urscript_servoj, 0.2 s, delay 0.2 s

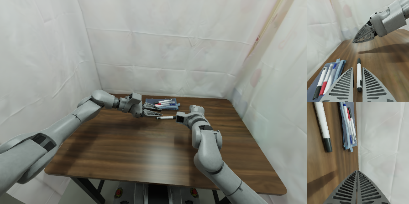R joints -80 -23 -32 -124 -91 -48 41, 440 -207 86, 91 -17 -38, 37 -6 93, 0. L joints 39 33 35 -69 -14 -11 -64, 422 -16 63, 15 -90 -41, -97 -5 -25, 24. Base. Camera -112 24 567, 78 -1 -62, -1 -100 0
servoj([-1.3899, -0.3970, -0.5578, -2.1582, -1.5848, -0.8380, 0.7229]) # right
rq_move(255) # right
servoj([0.6859, 0.5790, 0.6182, -1.2088, -0.2519, -0.1931, -1.1224]) # left
rq_move(205) # left
set_base([0.000, 0.000, 0.0000])

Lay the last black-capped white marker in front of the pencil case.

servoj([0.6827, 0.6134, 0.6532, -1.2440, -0.2855, -0.1730, -1.0990]) # left
rq_move(204) # left
set_base([0.000, 0.000, -0.0003])
